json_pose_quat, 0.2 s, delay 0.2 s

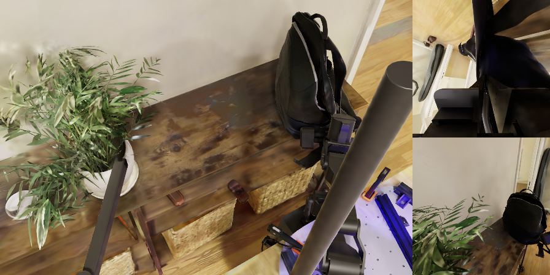R 187 -181 130, 59 -63 -51, 64 75 -20, 3. Camera -234 492 1060, 51 -28 -81, -49 -87 -1
{"arm": {"position": [0.187, -0.181, 0.130], "rotation": [0.430, 0.255, 0.830, -0.250], "gripper": 0.003}}

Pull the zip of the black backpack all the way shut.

{"arm": {"rotation": [0.430, 0.258, 0.829, -0.248], "gripper": 0.000}}
